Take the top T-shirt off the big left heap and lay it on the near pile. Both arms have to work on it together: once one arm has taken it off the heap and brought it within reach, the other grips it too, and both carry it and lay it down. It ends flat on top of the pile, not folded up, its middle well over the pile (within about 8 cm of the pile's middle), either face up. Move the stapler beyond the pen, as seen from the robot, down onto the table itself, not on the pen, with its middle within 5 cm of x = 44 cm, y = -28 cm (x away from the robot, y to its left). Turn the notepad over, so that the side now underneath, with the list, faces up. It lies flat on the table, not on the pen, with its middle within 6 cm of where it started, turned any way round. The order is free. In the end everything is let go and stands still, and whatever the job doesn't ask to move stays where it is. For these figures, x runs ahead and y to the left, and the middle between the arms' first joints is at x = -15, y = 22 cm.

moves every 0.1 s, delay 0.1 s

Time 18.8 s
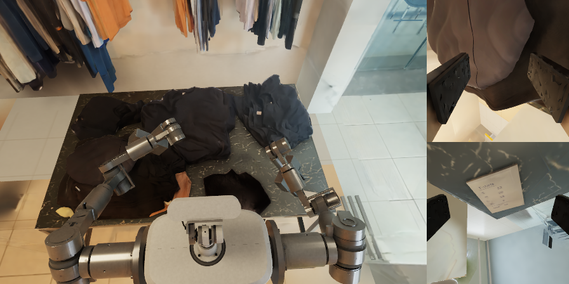C556 R609825397548585480557487581095e607784350 L399785425427568496568573503051e395740378

R487488516519522526500 L511530511500501514500e551513487
R486488515518523525500 L506536503500501504500e526523485
R481488512516525522469 L501528500
R477488509513528520469 L500517499
R472489506509531517489 L500507500
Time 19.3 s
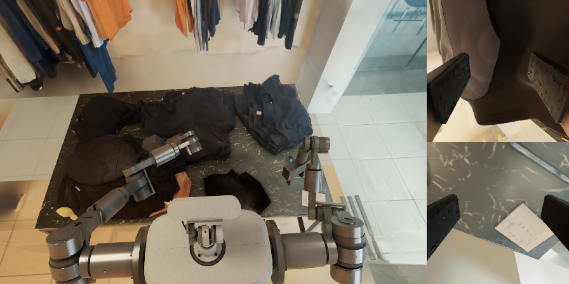C556 R600818404499600499591501541067e605786345 L401799429419558496558581502051e414744375

R468490503506533515500 Le505510494
R465490501505534514500 Le505513492
R465490500504535514500 L501501499
R469492500503529512500
R474494500502524510500
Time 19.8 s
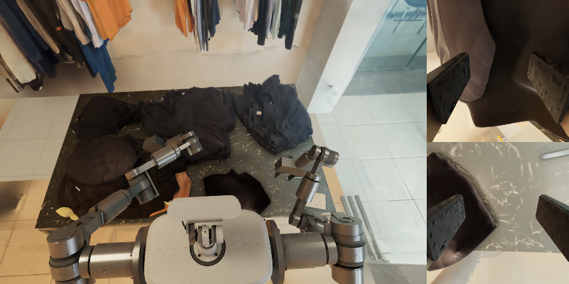C556 R583813404477596516595526481066e587790340 L401800428419558497558581502051e416747373

R483496500501516507500 Le504508494
R490497500501509504500 Le505509494
R495498500500505501500 L501501499
hold
Re504501499
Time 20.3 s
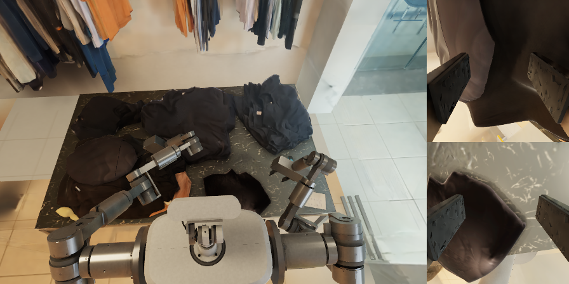C556 R578812404474594521588532464066e578790337 L401800429419558497558581502051e416748373

Re505501499
hold
hold
hold
hold
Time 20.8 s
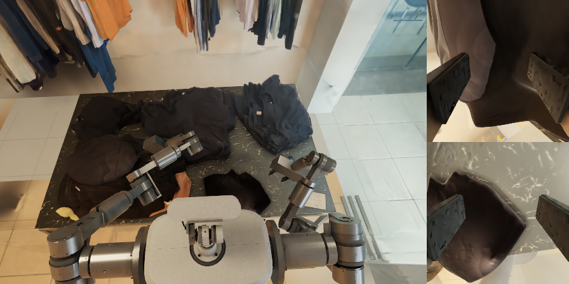C556 R577811404474594521588533464066e578790337 L401800429419558497558581502051e416749372

L494502501
L489503502
L483505504
L479507505501501499500
L480507502e483513496
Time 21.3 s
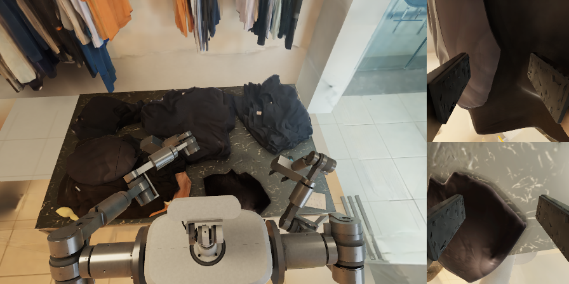C556 R577811404474594521588533464066e578790337 L395802430419559498559581502051e412751372

L482507500
L486506500
L489504500
L494502500
hold
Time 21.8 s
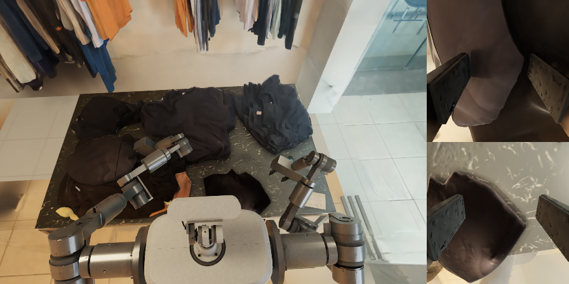C556 R577811404474594521588533464066e578790337 L388804429419559498559581502051e405755371

hold
hold
L499500500500500500460
L500500500500500500460
L500500500500500500469
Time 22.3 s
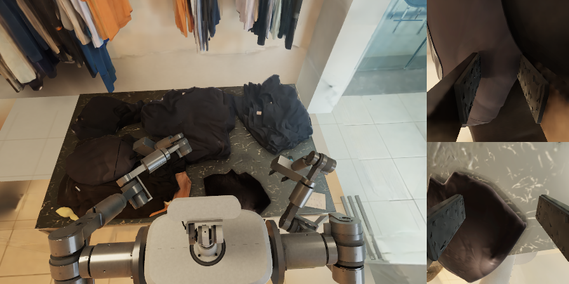C556 R577811404474594521588533464066e578790337 L388804429419559498559581502016e405755371

L500500500500500500485
L500500500500500500488
L500500500500500500488
L500500500500500500488
hold
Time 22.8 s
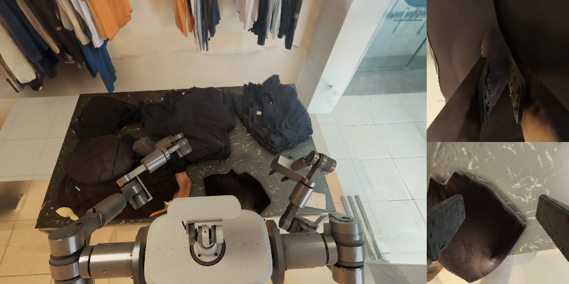C556 R577811404474594521588533464066e578790337 L388804429419559498559581502013e404755371

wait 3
L498493500
L496487500
L492476500
L489466500
L490460501500502500490
L492456502500506499490
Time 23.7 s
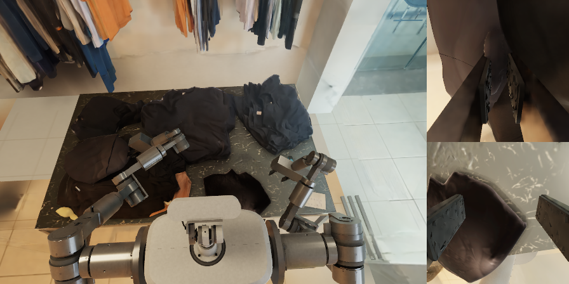C556 R577811404474594521588533464066e578790337 L384790429419559499559581501012e398752373

L498450501499512499490
L502444501499517498490e481494504
R498500501500501502517 L505442502500520497490e483491505
R495499501499502504517 L507443502500520497490
R488498502496505509500 L513448502499522497490
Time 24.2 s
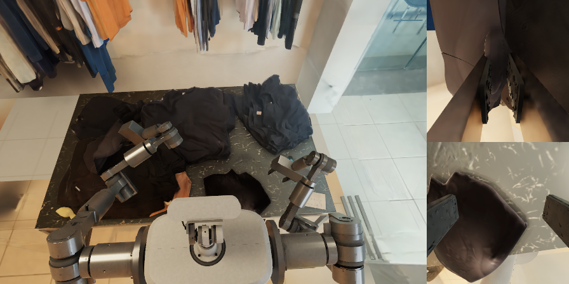C556 R577812404472594521586534463082e577789338 L386761430426563523560578479012e389746376

R483497503494508513500 L519452501498523497490
R477495505493512518500 L529460501497525496490
R471494506491514522500 L537466502496527495490
R468493506490515525500e485492506 L545474502494529495490e514488505
R467493507490516526500e484494502 L552479502494531495490e518490504
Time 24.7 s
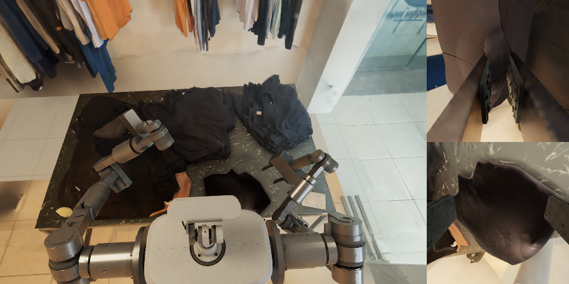C556 R564809406444581516558552437082e568785341 L403741432450571549546570446011e387735380

R467493506490516526500 L557484500493531494490
R466493506490517526500 L559487498492531495490
R466493507490517526500 L559490496492531497490
R466492507489516526500e478498488 L557493495492531498490
R466492506489516526500e479500483 L555496493492531499490
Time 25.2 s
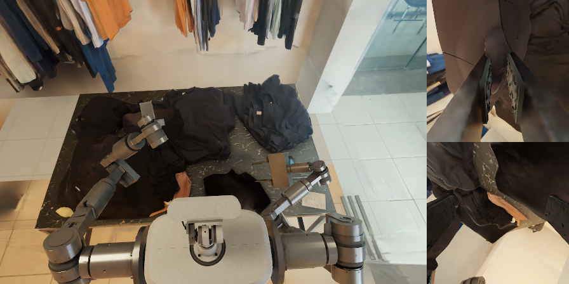C556 R545805410417551524506551414082e556781338 L434735432490582556509557418011e396729382

R468494506490516525500 L554498491492530499490
R468494506490516526500 L549500491493526500490e507487503
R467493507490517526500 L544501492494524501490e506487503
R469493506490516525500e493523439 L536500493495521501490
R471496503491514523500e498522436 L531500493496517500490
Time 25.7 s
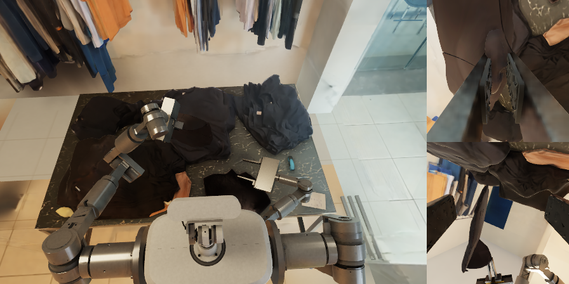C556 R528800413412515545459522412082e545782324 L460735429515589543466545417011e400724384

R477498502492512518500 L525500495496513500490
R482498501494509514500 L520500496497510500490
R488499502496506510500 L513500497498507500490
R492499500498504506500e502504482 L508500498499504500490
R497499500499502503500e503504489 L504499499
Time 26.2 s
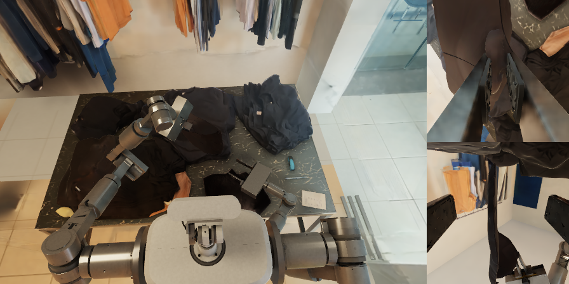C556 R519799414418500558442501418082e544787304 L469735427522591535452541422011e404721384

hold
hold
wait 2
R495500506
R490499511
R480496522e505502505
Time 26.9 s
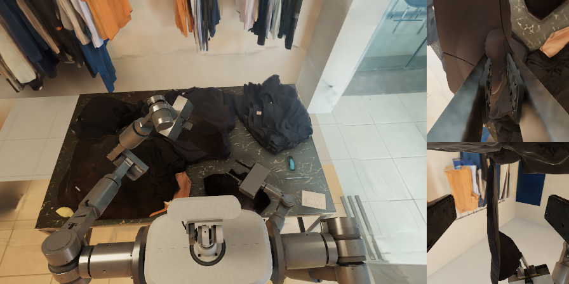C556 R518800416419500558442500419082e544788304 L469735427522591535452541423011e404721384

R470495532500500499500e506502510
R468495532
R469496531
R471497526e503500513
R473498521e507503508
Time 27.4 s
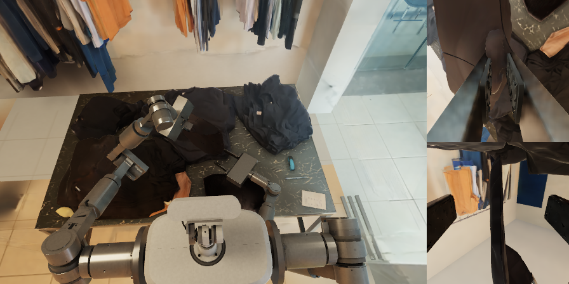C556 R499797431418500558442501418082e544787310 L469735427522591535452541423011e404721384

R481501516
R487500512
R493499506e506503501
R498499501e507505497
hold
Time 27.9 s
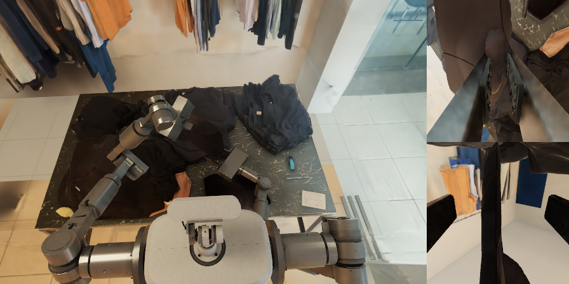C556 R493797436418500558442501418082e546787313 L469735427522591535452541423011e404721384

hold
hold
hold
R500500500500500500460
R500500500500500500460
R500500500500500500460
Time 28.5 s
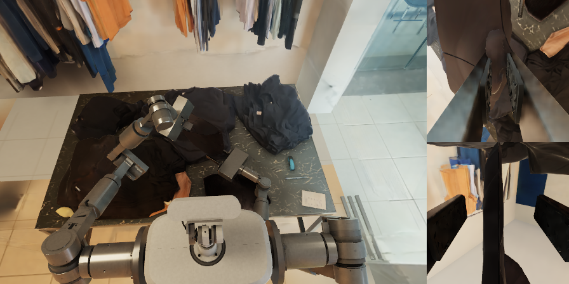C556 R493797436418500558442501418047e547788313 L469735427522591535452541423011e404721384

R500500500500500500460
R500500500500500500470
R500500500500500500488
R500500500500500500492
R500500500500500500492
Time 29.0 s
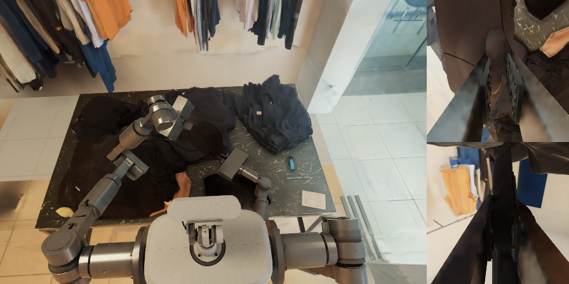C556 R493797436418500558442501418009e548788313 L469735427522591535452541423011e404721384

R500500500500500500492
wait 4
R503501501502500498492 L500502498
R506502501504501496492 L500503495
R512505502509502493492 L501506489500502500490
R517507502513502490492e526515494 L501509485
R523507502516504486492e531517489 L500514483500504500490
R527508500519505483492 L500519480500506500490
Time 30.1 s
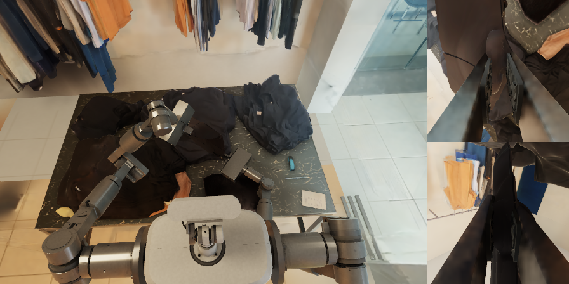C556 R501800438421500561441527424009e554792310 L470739421524591535449542425011e403726383

R530506497521507480492 L500525479500507500490
R532505495523508478492 L500530478500508500490e485524495
R533504490523509477492e518511471 L500536478499509500490e482528493
R534502486522510476492e519510465 L500539479500510500490
R535503479521510474492 L502543479500511500490
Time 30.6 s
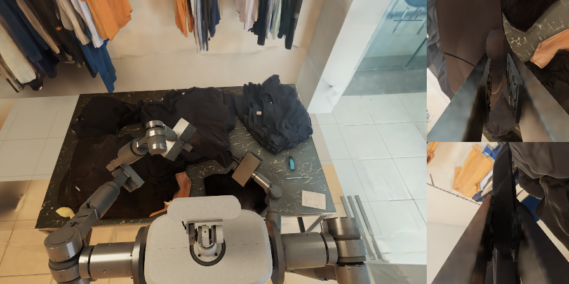C556 R518802435432500574455579458009e562796298 L471755409529591531438542434011e397740378

R533502475520511473492 L504545480500511500490
R530502469518511473492 L506546481500511499490
R528502465517511474492e503496448 L507547481500511499490
R525504462514511476492e502493446 L509547480500511499490e497544472
R523505459511511477492 L510547480500511499490e502545468
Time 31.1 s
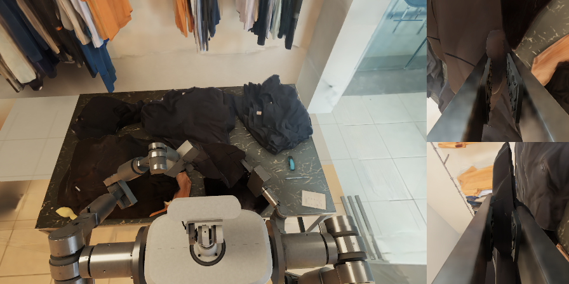C556 R535802419449500586498600498009e563795273 L475780399536590524425543450011e391760368

R520507459508511481492 L511545479500510499490
R518510459506510485492 L510543479500509499490
R515512461503509490492e492480459 L509541481500508499490e501534467
R513513463501508495492e495481463 L509539481500508499490e505535463
R509517467498506497492 L507537481499507498490
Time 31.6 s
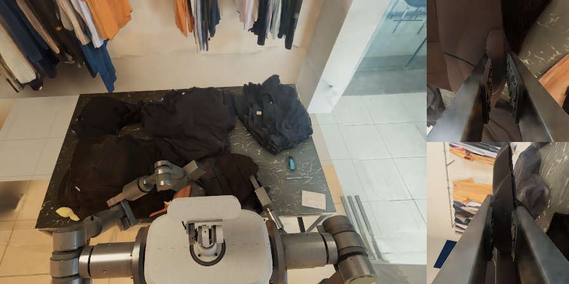C556 R546807398466501594526596508009e558785251 L481803389542589518418545465011e390778351

R507519471495506499492 L505533483500506498490
R506520478493504501492e505490478 L499530486500503499490e501524467
R506522485491503503492e520498480 L494528488500502499490e503526462
R507522492489502504492 L494527490
R507521497488501506492 L492526494
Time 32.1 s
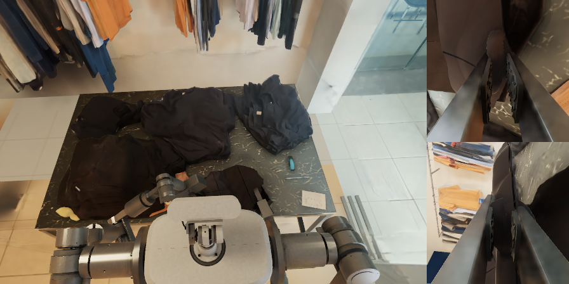C556 R550818389474514595522597491009e563781240 L481819381546588515417548471011e390790335

R507520500488501506492 L492523496e497514474
R506519501488502506492 L494522497500499499490e501514472
R504517501489502505492e555514500 L496519498
R502515500490501504492e525508503 L497517499
R501512500492500501492 L499514499e504507484
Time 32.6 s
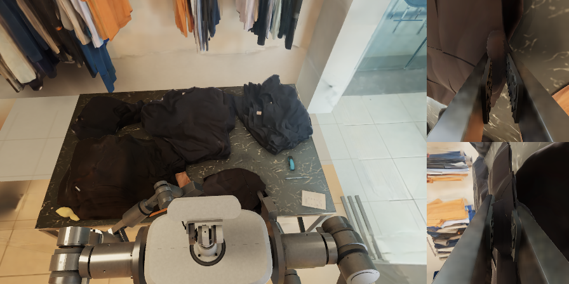C556 R555828389475532591509595469009e578785239 L477830380545588515417548470011e388795325

R500511500493501501492 L499511499e507507483
R498505499496501501492 L500506499
hold
Re507502499
Re508502499
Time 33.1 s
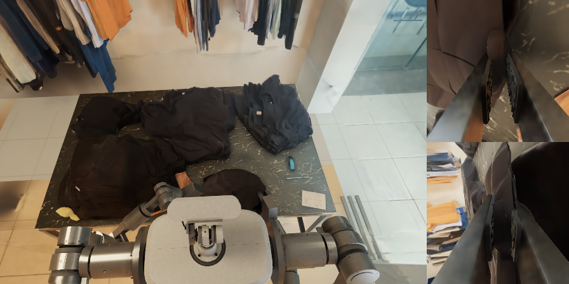C556 R555829389477538590507593463009e571784240 L477833381546588516417548471011e389797321

hold
hold
hold
hold
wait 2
R500500500500499500536e506502500
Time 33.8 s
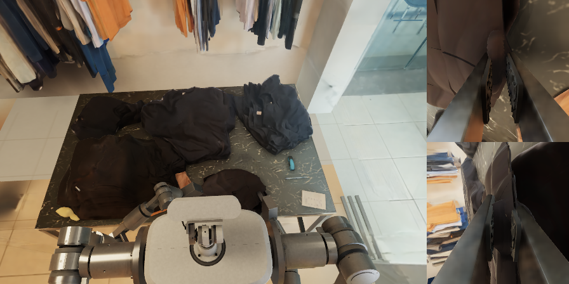C556 R555830389476538589508593463009e573785240 L477833381546588516418548471011e389797321

R500500500500499501536e506502500
R501500501501500500520
hold
hold
hold
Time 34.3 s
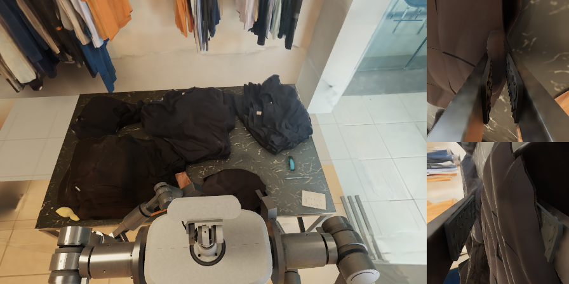C556 R554830389475538589508593463044e575785239 L477832381546587516418549470011e389797321

R505500497
R511500494
R522499486
R532498480 Le508503492
R536497477 L500500500500500499522e509504490
